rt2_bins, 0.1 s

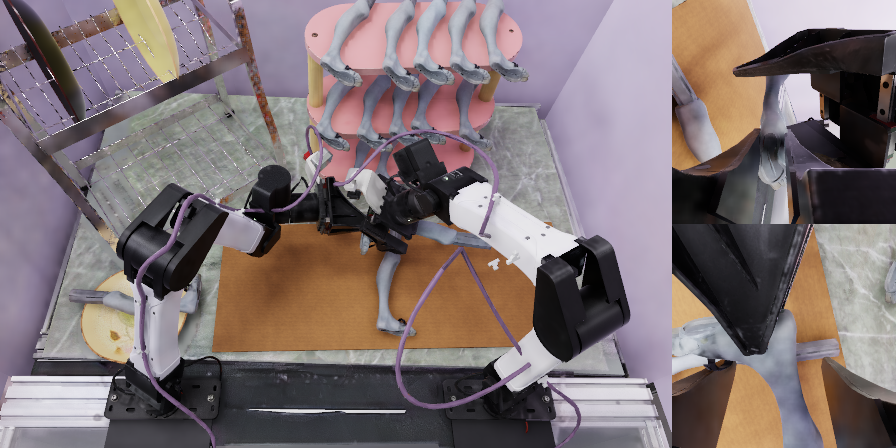R 302 -100 114, 23 50 -83, 96 -28 10, 71. L 306 -58 138, 13 -99 -7, -27 -10 96, 20. Camera -184 19 944, 52 -2 -86, 0 -100 3

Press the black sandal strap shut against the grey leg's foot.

0 129 130 128 128 128 128 45 128 128 128 128 128 128 255
